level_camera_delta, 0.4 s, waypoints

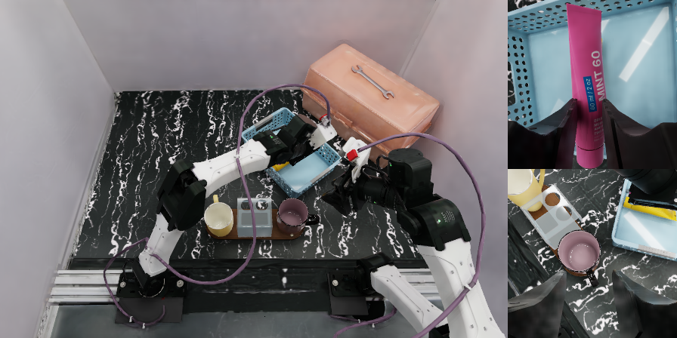R 182 656 334, -71 48 52, 60 2 80, 45. L 132 802 545, 45 68 58, 49 36 -79, 23. Camera 943, 0 86 51, 100 0 0

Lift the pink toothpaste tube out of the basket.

R500500500500500500501 L462432487516509465477
